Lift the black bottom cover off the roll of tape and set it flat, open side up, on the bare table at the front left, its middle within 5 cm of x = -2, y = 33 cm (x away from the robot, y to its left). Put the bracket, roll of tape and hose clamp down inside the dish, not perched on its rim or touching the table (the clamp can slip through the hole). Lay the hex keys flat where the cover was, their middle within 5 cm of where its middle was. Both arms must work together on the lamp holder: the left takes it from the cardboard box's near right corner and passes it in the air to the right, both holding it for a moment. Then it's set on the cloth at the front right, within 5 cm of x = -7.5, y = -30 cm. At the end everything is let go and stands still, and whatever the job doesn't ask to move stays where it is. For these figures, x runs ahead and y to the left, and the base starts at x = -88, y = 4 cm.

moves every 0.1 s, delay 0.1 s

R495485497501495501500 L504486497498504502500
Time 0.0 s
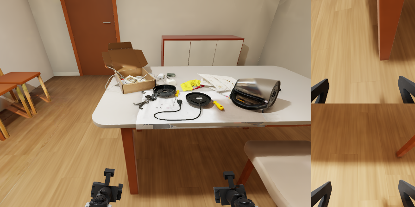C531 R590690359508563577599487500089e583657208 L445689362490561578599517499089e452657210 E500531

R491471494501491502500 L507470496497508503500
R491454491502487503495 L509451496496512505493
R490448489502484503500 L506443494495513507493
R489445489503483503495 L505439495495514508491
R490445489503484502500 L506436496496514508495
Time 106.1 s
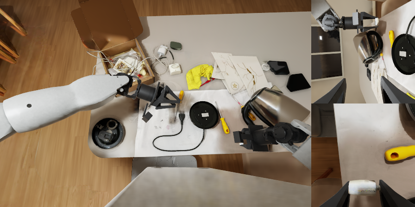C570 R595678267481598499501501600038e664583187 L521638299593525473474597501044e382591260 E500570

R504527505 L499500498e498488507
R502523504 L500497502
R499519503 L501493506
R500519505
R502516505 L499502496
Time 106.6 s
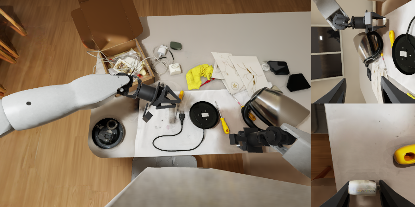C570 R597689268482598499501501600038e661588186 L521638299593525473475597501044e382590262 E500570

R500509504 L500500498
R500502503500500500516
R500499503500500499516
R502498503501500499511 L500498500
hold
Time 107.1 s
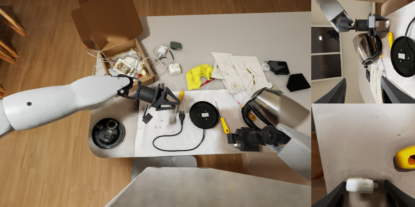C570 R597692269482598500502500600052e659592186 L521639298593525473474597500044e382589262 E500570

hold
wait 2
R502489500
R504478500
R506469499 Le499494503
R507469498 Le499493503
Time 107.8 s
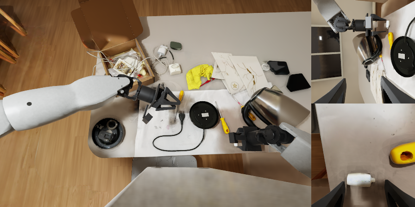C570 R598686270482598501502499600053e661588187 L521639298593525473474597500044e382589262 E500570

R506473496 L500497502
R503486494 L500496502
R502489495
R501487496
R502486497e508480506
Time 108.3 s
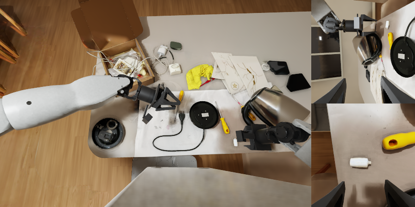C570 R599677270482598501502500600053e666579189 L521639298593525473474597500044e382588263 E500570

R503488498e508481508
R503490497
R502491498
R500492496
R501492497
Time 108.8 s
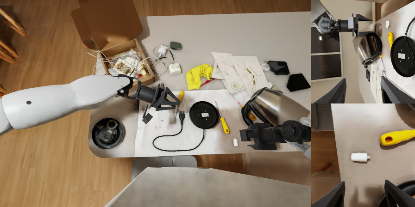C570 R600673270483598501502499600053e668573190 L521639298593525473474597500044e382588263 E500570

R501492498
R501495498
R500498497
R500499498
R500498500
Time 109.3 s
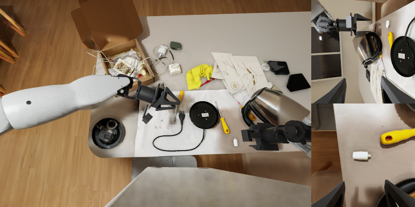C570 R601671269483598501502499600053e669572190 L521639298593525473474597500044e382588263 E500570

R500498500
R500498500
R500498500
R499498500
R500498500
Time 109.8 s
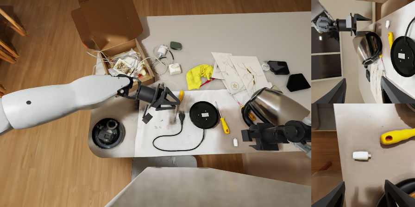C570 R601671269483598501502499600053e669571190 L521639298593525473474597500044e382588263 E500570

R500498500
hold
hold
hold
hold
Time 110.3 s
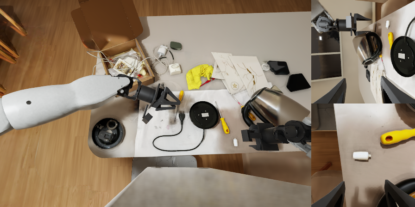C570 R601671269483598501502500600053e669571190 L521639298593525473474597500044e382588263 E500570

hold
hold
R500498501
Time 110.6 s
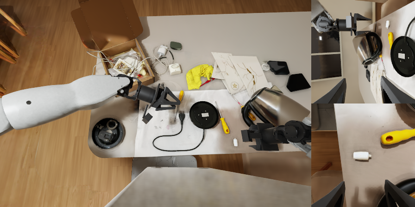C570 R601671269483598501502500600053e669571190 L521639298593525473474597500044e382588263 E500570

R500498501
R500498500
hold
R500498501
hold
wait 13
done
